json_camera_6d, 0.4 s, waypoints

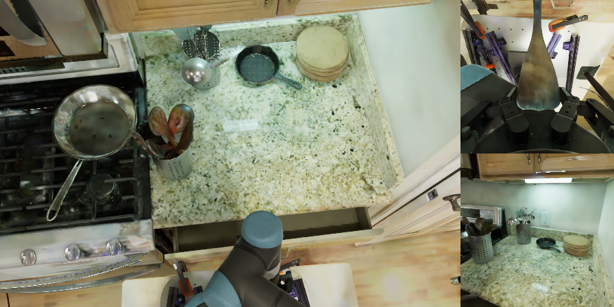R 73 341 951, 5 70 71, 99 -11 4, 70. Camera 1227, 0 -38 -93
{"arm": {"position": [0.073, 0.341, 0.951], "rotation": [-0.109, -0.701, 0.705, 0.993, -0.109, 0.045], "gripper": 0.070}}

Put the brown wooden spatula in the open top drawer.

{"arm": {"position": [0.067, 0.349, 1.101], "rotation": [-0.112, -0.733, 0.671, 0.993, -0.107, 0.048], "gripper": 0.030}}
